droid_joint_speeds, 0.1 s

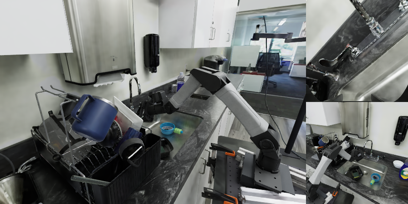R joints -7 138 86 30 -7 42, 625 -26 213, 93 0 -38, -26 -71 -65, 53. Camera 97 573 620, 53 -77 -35, -82 -57 -1

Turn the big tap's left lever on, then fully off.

[0.00, 0.36, 0.15, 0.78, -0.03, 1.17, 0.11]
